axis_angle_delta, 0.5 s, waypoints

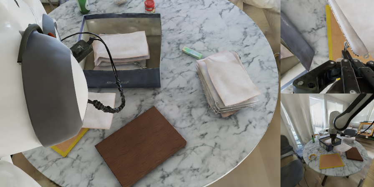R 499 141 151, 1 0 -100, -80 60 0, 1. Camera -10 -192 869, 55 10 -83, 5 -99 -9

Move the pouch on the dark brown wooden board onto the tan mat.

position: 6.5 6.1 -0.3; rotation: 0.00 0.04 -1.00 21.1; gripper: 0.0
